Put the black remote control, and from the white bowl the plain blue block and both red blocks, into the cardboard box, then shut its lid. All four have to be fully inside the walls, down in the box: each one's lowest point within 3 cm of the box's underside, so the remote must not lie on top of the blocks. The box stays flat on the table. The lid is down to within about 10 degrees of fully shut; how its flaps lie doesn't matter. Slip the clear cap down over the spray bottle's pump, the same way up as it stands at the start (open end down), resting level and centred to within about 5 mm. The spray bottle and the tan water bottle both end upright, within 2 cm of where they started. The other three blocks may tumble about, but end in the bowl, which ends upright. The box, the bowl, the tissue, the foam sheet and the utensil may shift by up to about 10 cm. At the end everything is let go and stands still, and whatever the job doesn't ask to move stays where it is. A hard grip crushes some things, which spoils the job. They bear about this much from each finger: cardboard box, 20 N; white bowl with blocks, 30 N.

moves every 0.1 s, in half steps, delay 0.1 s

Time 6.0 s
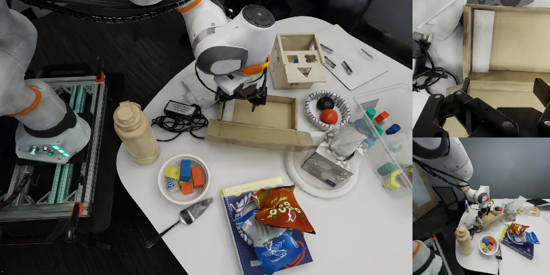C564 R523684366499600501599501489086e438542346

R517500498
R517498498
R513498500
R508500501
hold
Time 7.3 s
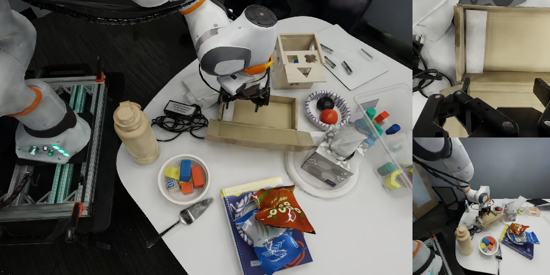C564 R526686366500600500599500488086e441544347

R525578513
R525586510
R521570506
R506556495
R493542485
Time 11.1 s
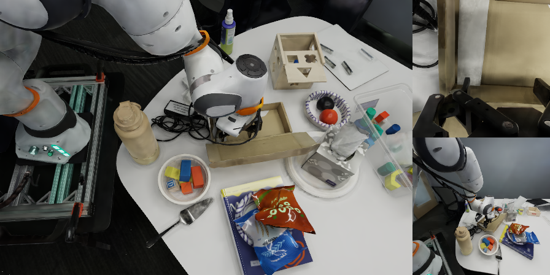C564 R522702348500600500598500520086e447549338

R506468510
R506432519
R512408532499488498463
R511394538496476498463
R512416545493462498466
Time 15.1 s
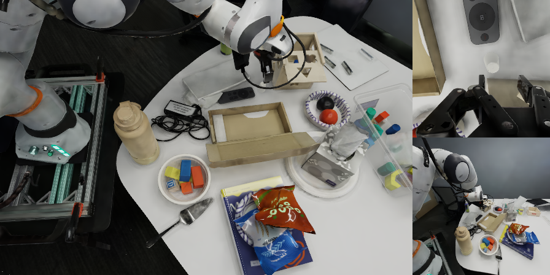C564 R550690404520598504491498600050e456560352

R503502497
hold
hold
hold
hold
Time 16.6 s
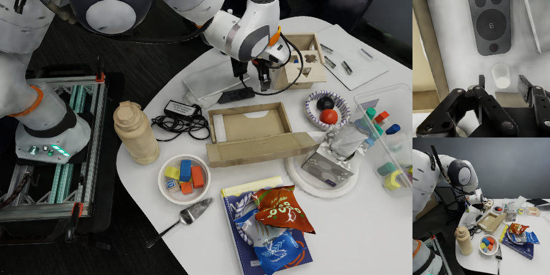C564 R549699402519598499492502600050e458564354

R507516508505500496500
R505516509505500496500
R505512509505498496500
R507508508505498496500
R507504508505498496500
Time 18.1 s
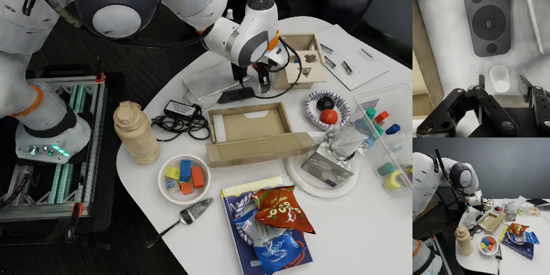C564 R550702403520598501492500600050e460567354

R497500500500500500460
R497500500500500500460
R496500498500500500464
R496500498500500500473
R496500498500500500474
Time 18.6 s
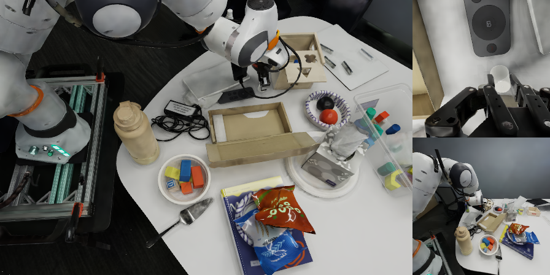C564 R550702403521598502492500600026e460566354

R496500498500500500474
R496500498
R496500498
R496500498
R496500498
R493462498
R489422499
R481378511498494501490
R470346523500488503490
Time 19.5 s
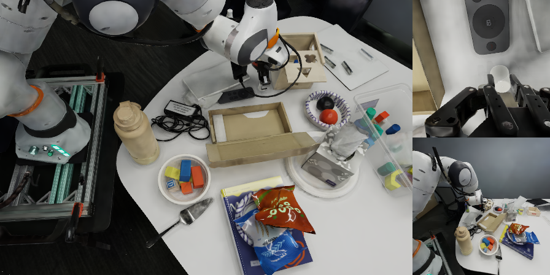C564 R550698403522598502491500600026e458564354

R453336543500480506490
R437342556498472507490
R428354567498466507490
R425364572498462507490
R425368572498460507490
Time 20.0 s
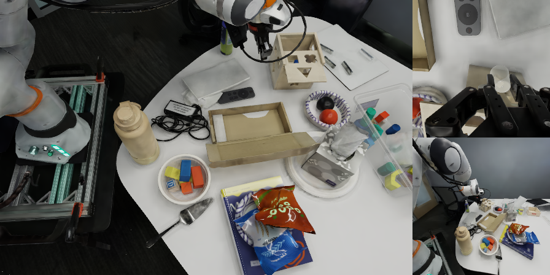C564 R544671415523597505476500597026e446550353

R429368571497460505490
R427374575498460504490
R427378581498462504490
R427410578500472506490
R432438574500482506490
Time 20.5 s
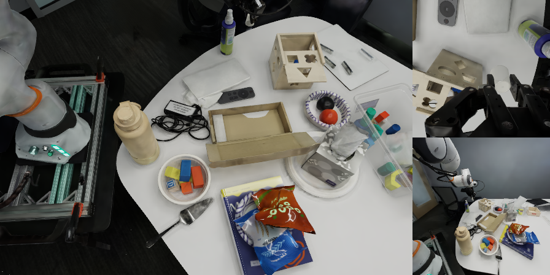C564 R531647434521597510452501588026e435541355

R441462566500488506490
R452476554500492506490
R460492545501496507490
R467500536501500507490
R472504532501502507490
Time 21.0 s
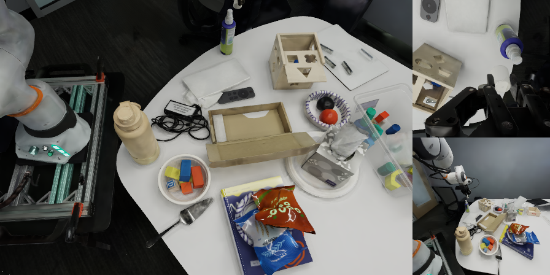C564 R522645444520597511446502584026e431539358

R478506529500504506490
R484506527501504504490
R490504525
R494504521
R497504521
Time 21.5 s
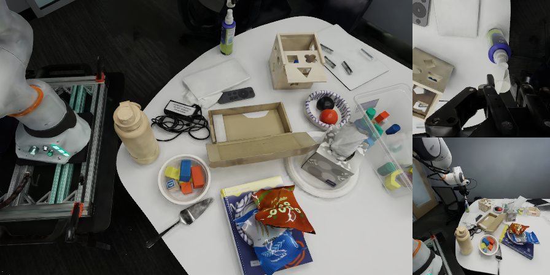C564 R518647447518598511446501584026e431539359

R497504521
R498502520
R503500516
R508496512
R509496511
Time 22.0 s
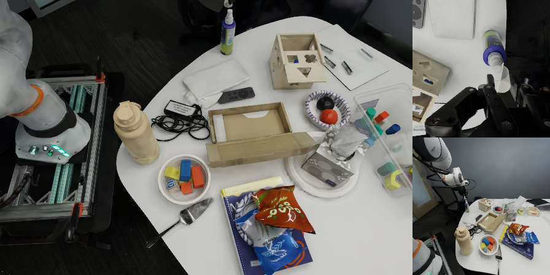C564 R516648449518598510446501584026e432540360

R509494511
R509494511
R509494511
R509494511
R508496509
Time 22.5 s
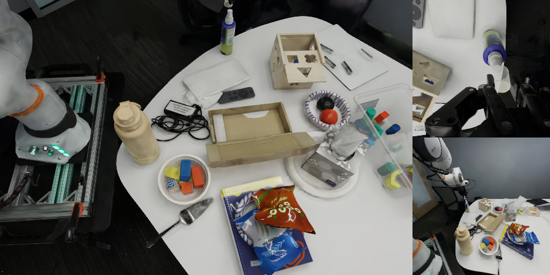C564 R517648450518598511447501585026e432540360

R505498506
hold
hold
hold
R496498495
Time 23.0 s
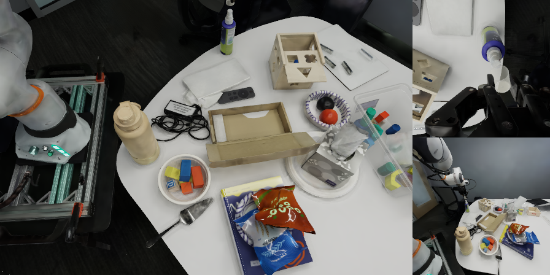C564 R518648451518598511447500585026e433540361

R496498498
R496498498
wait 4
R503508500
R506516500
R508524501
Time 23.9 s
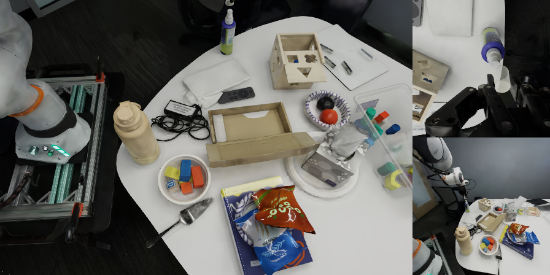C564 R518648451518598511447500585026e433541361

R508526503
R510528505
R510526505
R511526507
R511526507
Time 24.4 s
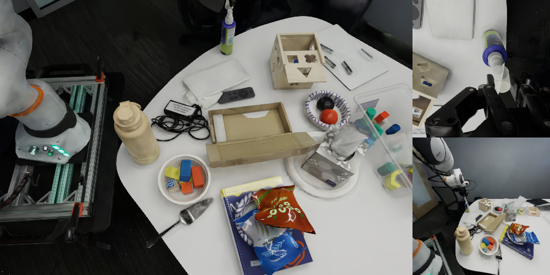C564 R518651450517598509447501585026e435542361

R511520509
R511514509
R512510511
R512508511
R511506509
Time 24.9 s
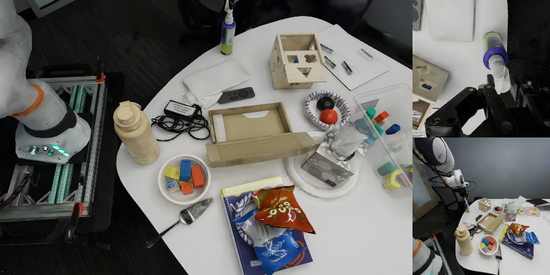C564 R517653450516598509447501585026e436543361

R511508509
R509508508
R507506505
R503502503
hold
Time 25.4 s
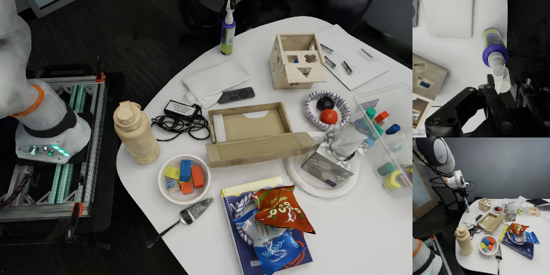C564 R519655451518598511447500585026e437543362

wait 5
R500504497
R500508497
R499514496
R497518497
R496518498
R495516497
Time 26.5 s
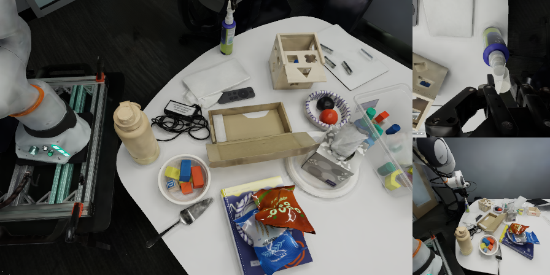C564 R519655451518598511448500585026e437543362

R495516497
R495516497
R495516497
R495516497
R495516497
R495516497
R493516495
R493516495
R493516495
R493516495
R493516495
R493516495
R493496495
R493476495
R493458495
R493442495
R493444495
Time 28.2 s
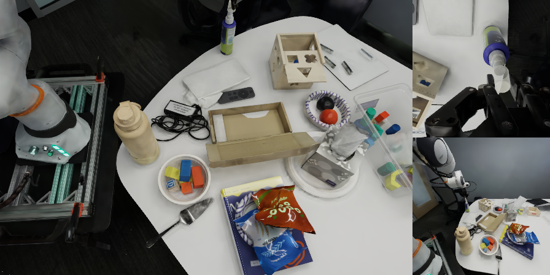C564 R520654452519597511448500585026e436543362

R490450495
R489462493
R486470493497498505490
R492476494498496504490
R496484495
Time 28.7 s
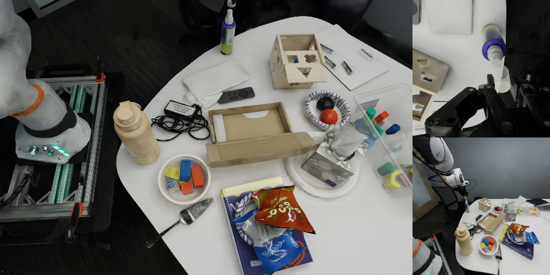C564 R519649452518598511448500586026e434542361

R499492496
hold
hold
R498504501
R498504501
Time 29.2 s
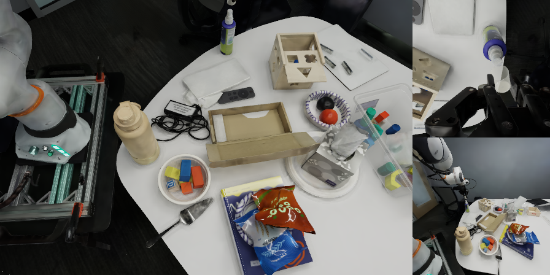C564 R519647451518598511447500585026e434541361

R498504501
R498504501
R498504501
R498504501
R498504501
R498504501
R500514503
R500524503
R503526503
R504526505
R507522505
R510522505
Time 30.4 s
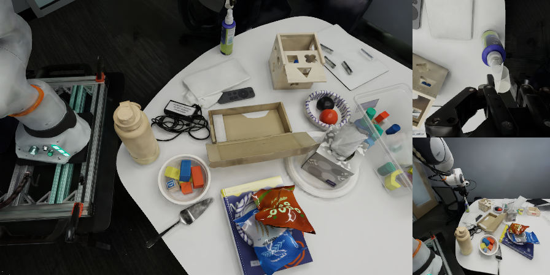C564 R517651451515598510447499585026e435542361

R511522504
R513522502500502494490
R515518503499502493490
R515512503501502492490
R515506505501502492490
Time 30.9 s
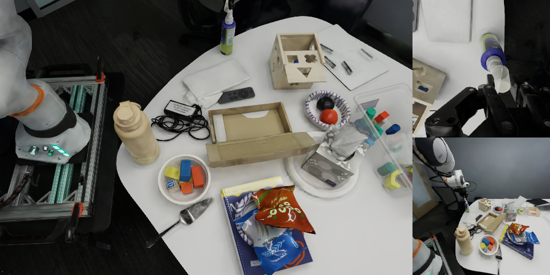C564 R517654451514598511447498585026e436543361

R514502504501502492490
R514502504501502492490
R514502504501502492490
R510502502499502493490
R504502502
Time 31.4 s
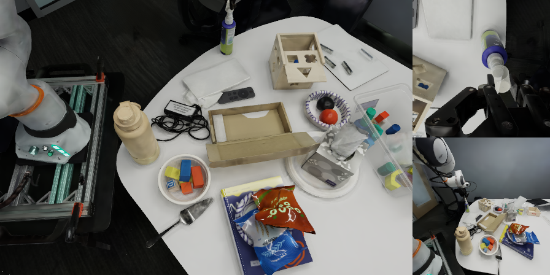C564 R518654451516598511446499584026e436543362

hold
hold
hold
hold
hold
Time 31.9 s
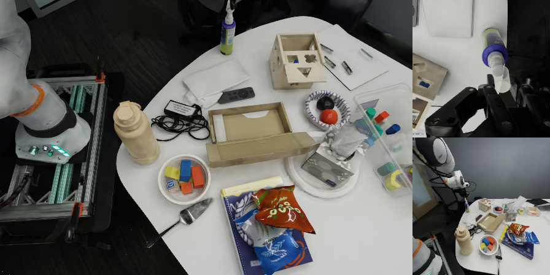C564 R519655451518598511447501585026e436543362

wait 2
R502502499
R504504499
R503510497
R500516497
R497516500
R498512501
R500508503
R501504504
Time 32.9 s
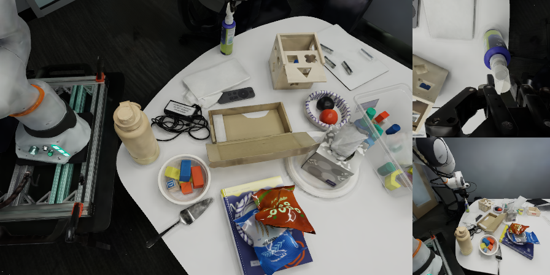C564 R519656450518598510447501585026e437543362

R501504504
R501504504
R501502502
R501502502
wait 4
R503510503
R503522503
R503532503
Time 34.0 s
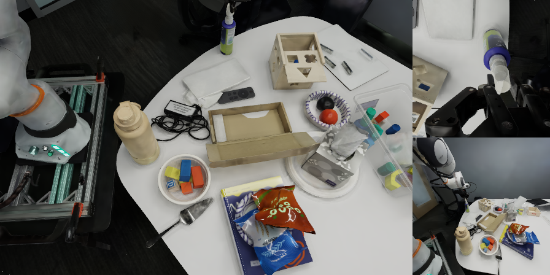C564 R519658451518598510447501585026e437544362

R501536502
R501528502
R500518500
R497514497
R497516497
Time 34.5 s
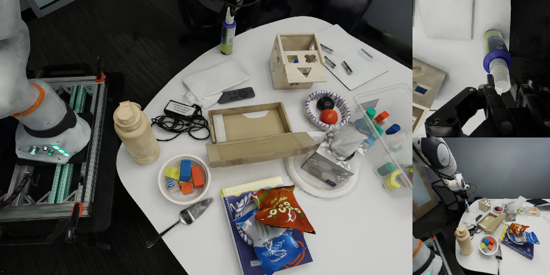C564 R519661451519598511447501585026e439545363

R497514497500500503524
R497514497500500503524
R497514497500500503524
R497512497500500503516
R499504498500500500506
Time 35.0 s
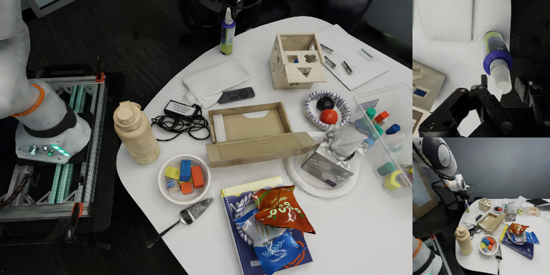C564 R519663451517598511447500585050e440546363

hold
R501494502
R500494500
R500494500
R500494500
R499494498
R500494497
R500474497
R500454497
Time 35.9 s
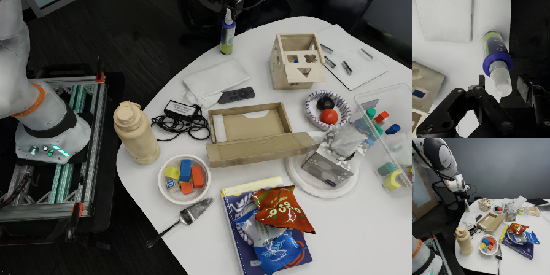C564 R519663451518598511447500585049e439545363

R497426497
R495406497
R493394477498500507500
R495390457498498507500
R495424457498496507500
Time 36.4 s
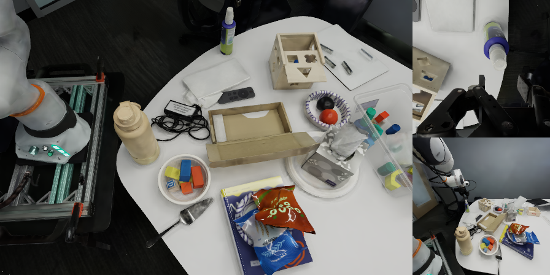C564 R521649451521597511449501586049e434542362

R491460468498496507500
R484492482498494510500
R478508490499494511500
R478512493499494511500
R481510493501494510500
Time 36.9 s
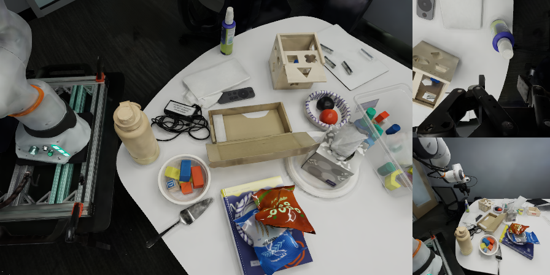C564 R522641447521597510449502586049e430538360

R485508495501496507500
R492504497
R496502498
hold
hold
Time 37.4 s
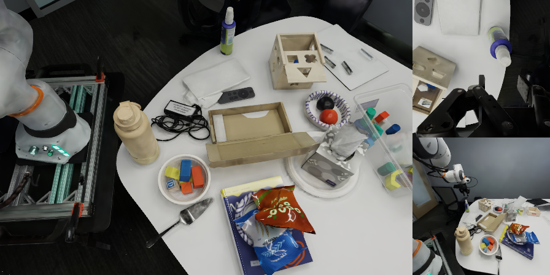C564 R520642446517598511447500585049e430538359

hold
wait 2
R507504471498504501514
R513510441497508505514
R512510437497508505511
R514512425497510505500
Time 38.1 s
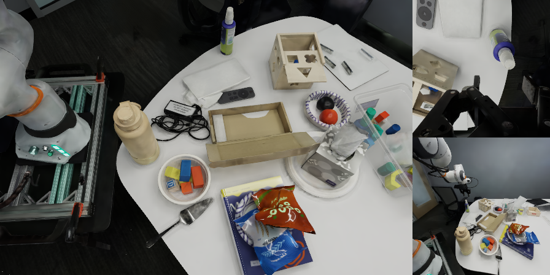C564 R521643443516598510449499586063e430538358

R514514417495512504500
R513518410494514505500
R513528407494514505500
R511536409495514507500
R512544413495514507500
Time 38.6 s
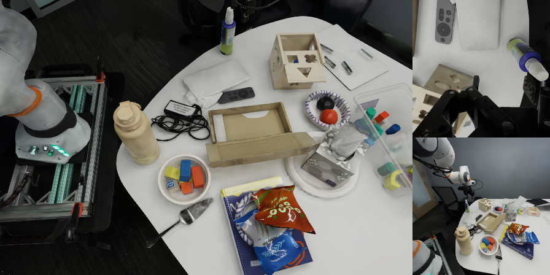C564 R524648428511599507456498590064e430538355

R512554421495514507500
R512562431495514507500
R513570441495514507500
R517578449497514505500
R521584451497514505500
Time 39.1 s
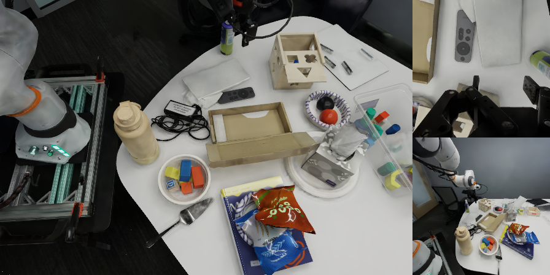C564 R525658413505600503464499593064e433539352

R525586452497514503500
R528590455496514501500
R529592457497514500500
R528590462496514498500
R527568477497510497500
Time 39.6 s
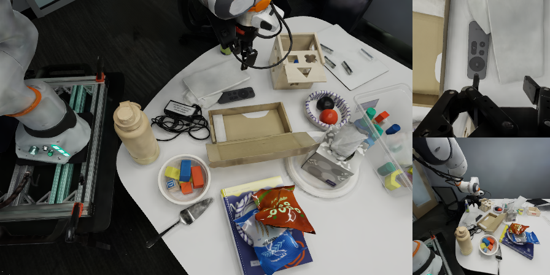C564 R526673402499600501470498595064e440544350

R527560485496508495500
R528552492498506494500
R529548494496506493500
R529544497496506493500
R527540498496506493500
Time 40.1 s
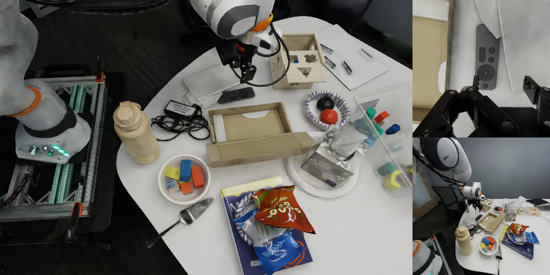C564 R526683398497600501473498596064e445548349

R527534501496504493500
R528532502496504493500
R528530502496504493500
R528530502496504493500
R528530502496504493500
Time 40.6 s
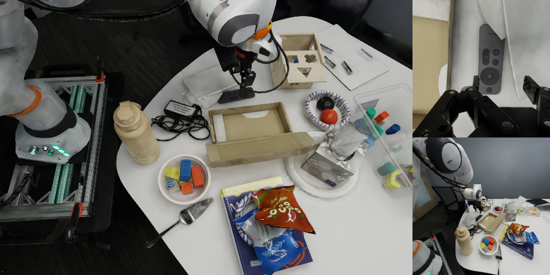C564 R526687397496600501474498596064e447550349

R527524503498504491500
R527518503498504491500
R525514505496504493500
R524512506496504493500
R524510506496504493500
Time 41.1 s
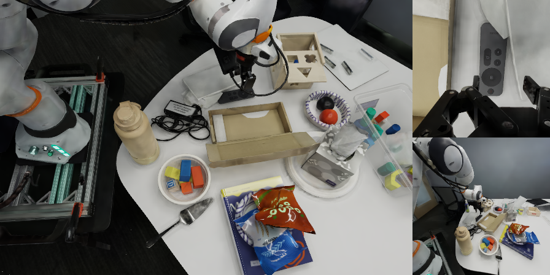C564 R527689396497600501474498597064e448551349

R522512505496502493500
R520510504498502494500
R514510504
R507506502
R503502500
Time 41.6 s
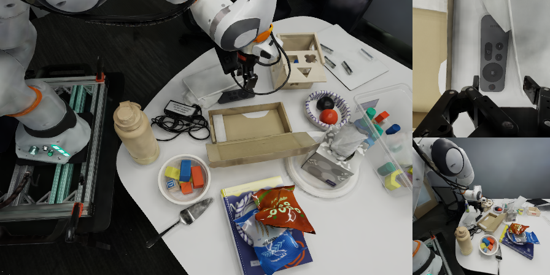C564 R530690397499600500475500597064e449552350

hold
R499496498
R499496498
R499496498
R499496498
R499498498
R497498500
R497498500
R497498500
R502522496
R506542495
R509554495
R507560499
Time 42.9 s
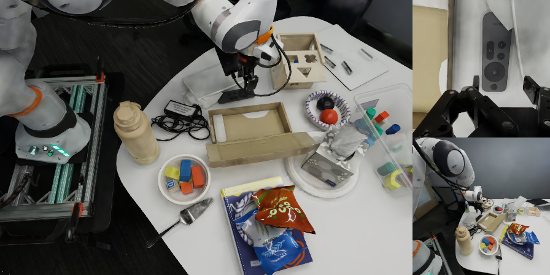C564 R530693396500600500475500597064e451554351

R508558503
R508550506
R508540506
R508534506
R508530506
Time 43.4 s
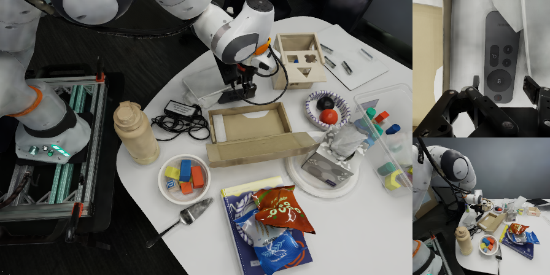C564 R530701396499600500475500597064e454558351

R507524505
R505524503
R504524502
R503524503
R504520505
